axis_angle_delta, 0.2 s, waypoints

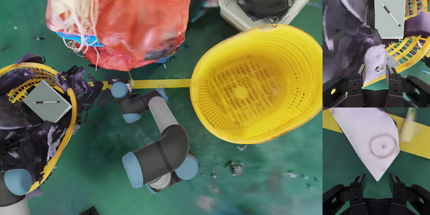R 468 -237 21, -1 0 -100, -26 -97 0, 42. L 474 202 455, 5 -20 -98, 25 -95 20, 35. Camera 194 -284 1460, 9 -6 -99, -54 -84 0

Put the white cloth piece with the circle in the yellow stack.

right position: 0.0 0.0 0.0; rotation: 0.30 -0.58 -0.75 0.4; gripper: 0.2
left position: 0.0 0.0 0.0; gripper: 3.5
